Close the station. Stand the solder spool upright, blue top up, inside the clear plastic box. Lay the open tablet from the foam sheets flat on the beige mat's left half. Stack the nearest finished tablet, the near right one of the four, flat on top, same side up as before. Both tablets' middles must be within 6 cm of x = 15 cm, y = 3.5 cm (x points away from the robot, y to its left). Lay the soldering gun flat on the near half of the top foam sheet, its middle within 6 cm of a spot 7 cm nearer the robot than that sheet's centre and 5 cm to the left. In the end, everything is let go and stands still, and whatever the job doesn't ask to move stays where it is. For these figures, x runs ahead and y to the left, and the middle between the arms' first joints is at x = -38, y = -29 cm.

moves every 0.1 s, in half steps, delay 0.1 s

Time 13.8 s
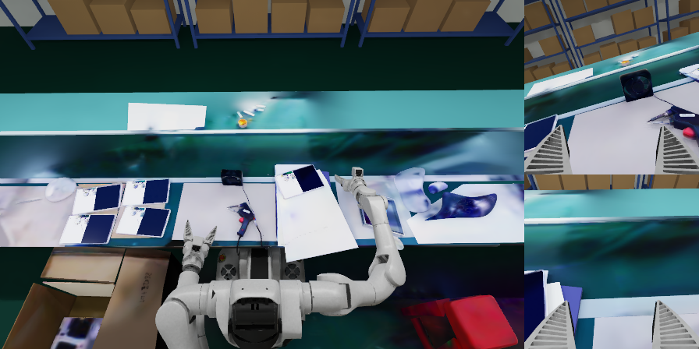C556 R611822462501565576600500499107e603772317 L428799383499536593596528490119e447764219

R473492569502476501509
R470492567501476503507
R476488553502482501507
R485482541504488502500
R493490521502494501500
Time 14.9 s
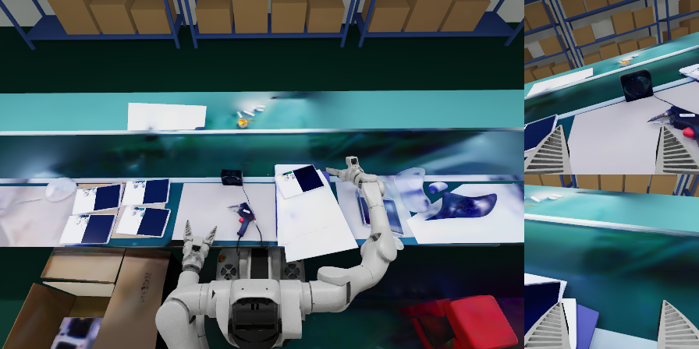C556 R603822478484564575598500521119e599766333 L429799383499536593596527490119e446765219

L534478523511506489500e457516504
L551472532512508486500e435522510
L565472536513510484500e417530517
L580476536511514479500e402532526
L589488531507516477500e389530538
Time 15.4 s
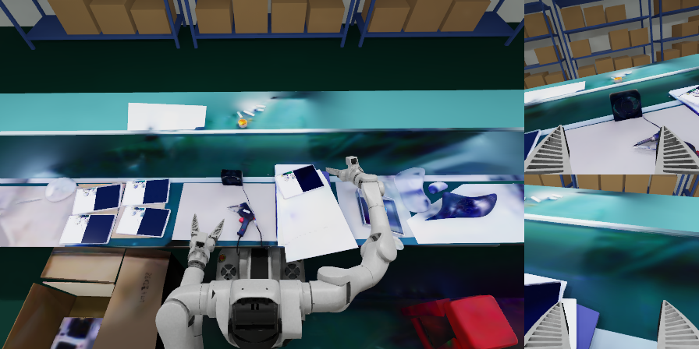C556 R603822478484564575598500521119e599766333 L439793389508526596598517487119e432769222

L592502523502518479500e381528550
L595522516496518483500e376522563
L590540507490518487500e375514576
L584558496486518492500e380504584
L570572488481518499500e389492590
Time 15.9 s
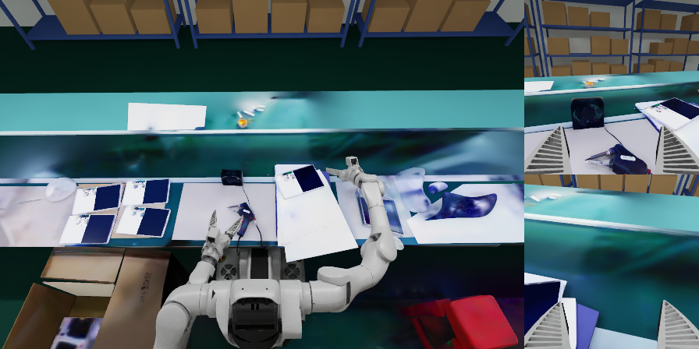C556 R603823478484565575598500521119e599766333 L461797393525526593597498475119e404774236

L554584479479518504500e398484594
L536588476476516510500e409476592
L518590473477512514500e424472588
L505580474480510516500e439470579
L494568478485508515500e453472565
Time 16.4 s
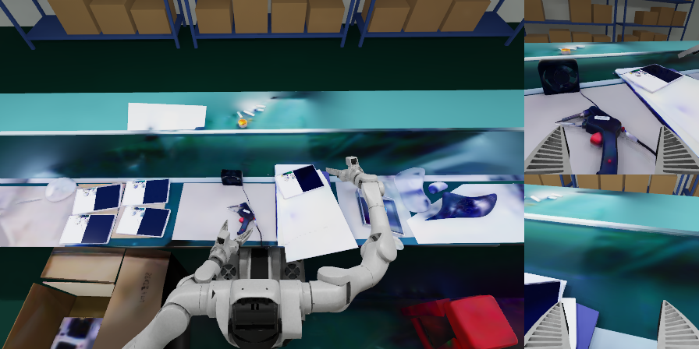C556 R603823478484565575598500521119e599766333 L471818388533544583594496465119e382770256

L490552483488504514500e468478550
L492532488492502510500e482486532
L497512497e492492514
L500504500
hold
